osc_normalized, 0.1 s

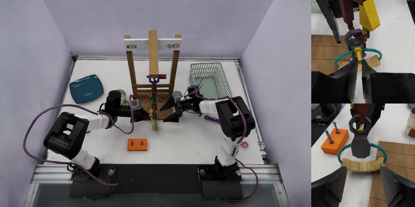R 277 -37 99, -24 97 -8, 97 24 -4, 58. L 256 43 119, 3 -98 -18, -100 -4 4, 7. Camera -165 14 956, 51 -1 -86, 0 -100 1

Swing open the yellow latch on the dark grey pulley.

[-0.002, 0.007, 0.001, 0.000, 0.000, 0.000, -0.42, 0.000, 0.000, 0.000, 0.000, 0.000, 0.000, 1.00]
